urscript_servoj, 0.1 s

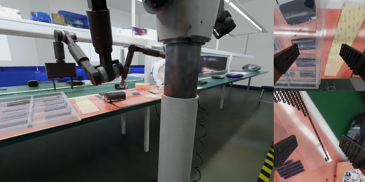R joints -35 92 26 -72 36 85 8, 539 -2 80, 30 14 -94, 78 -61 16, 80. L joints -114 -107 86 -107 21 128 11, 473 439 97, 0 0 -100, 0 -100 0, 80. Camera -361 573 237, 76 -61 -21, -63 -78 0
servoj([-0.6049, 1.6136, 0.4553, -1.2484, 0.6325, 1.4833, 0.1309]) # right
rq_move(1) # right
servoj([-1.9848, -1.8623, 1.4969, -1.8640, 0.3716, 2.2400, 0.1836]) # left
rq_move(0) # left

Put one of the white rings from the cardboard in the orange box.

servoj([-0.5085, 1.5338, 0.2681, -1.3780, 0.8057, 1.4387, 0.1453]) # right
rq_move(0) # right
